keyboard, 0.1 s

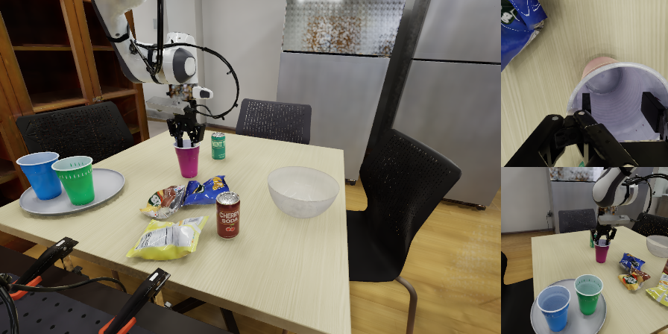R -204 318 790, -1 100 -1, -90 0 43, 53. Camera 420, 2 43 90, 100 -4 0

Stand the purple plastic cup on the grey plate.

> a1 r11 w1
